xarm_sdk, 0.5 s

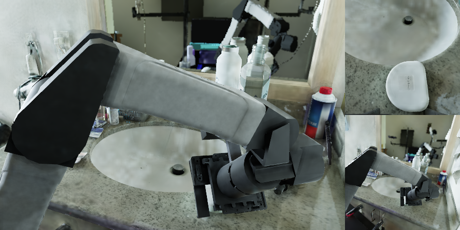R 295 -260 16, 55 42 -72, 55 -83 -7, 73. Camera -118 -316 404, 86 31 -41, 34 -94 0
arm.set_servo_cartesian([294.8, -259.6, 15.7, -174.6, -43.5, 29.6])
arm.set_gripper_position(844)

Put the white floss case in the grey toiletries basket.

arm.set_servo_cartesian([324.3, -249.3, 17.9, -177.5, -43.7, 31.5])
arm.set_gripper_position(847)
